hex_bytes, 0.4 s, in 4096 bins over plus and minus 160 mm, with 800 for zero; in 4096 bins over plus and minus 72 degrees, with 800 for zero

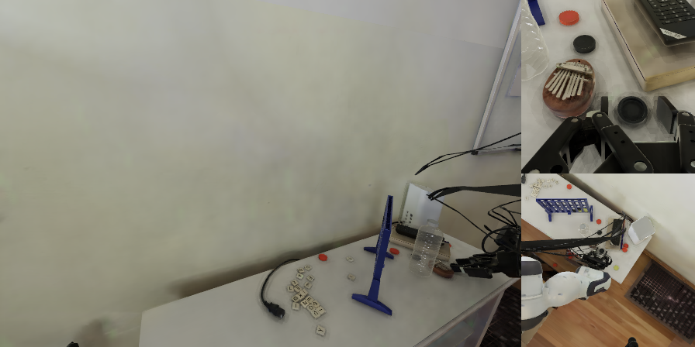R 700 526 603, -46 62 64, 81 0 58, 55. Camera 539, 0 30 95, 100 -1 0

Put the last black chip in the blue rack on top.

7FE8078037FD8047FED5E
